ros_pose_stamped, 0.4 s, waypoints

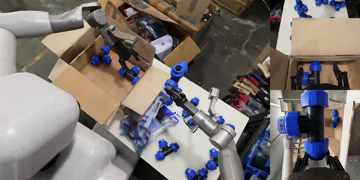R 385 -181 417, 30 94 -12, 1 -13 -99, 38. L 444 31 352, -8 -71 -70, -100 6 5, 71. Camera 108 -176 1058, 30 18 -94, 50 -86 0
right_pose: {position: {x: 0.3846, y: -0.1807, z: 0.4166}, orientation: {x: -0.742, y: 0.097, z: -0.120, w: 0.653}}
right_gripper: {position: 0.0378}
left_pose: {position: {x: 0.4444, y: 0.0312, z: 0.3520}, orientation: {x: 0.641, y: -0.663, z: 0.246, w: 0.298}}
left_gripper: {position: 0.0712}

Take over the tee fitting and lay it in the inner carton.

right_pose: {position: {x: 0.3848, y: -0.1804, z: 0.4173}, orientation: {x: -0.741, y: 0.097, z: -0.120, w: 0.654}}
right_gripper: {position: 0.0000}
left_pose: {position: {x: 0.4510, y: 0.0318, z: 0.3718}, orientation: {x: 0.634, y: -0.645, z: 0.282, w: 0.319}}
left_gripper: {position: 0.0724}
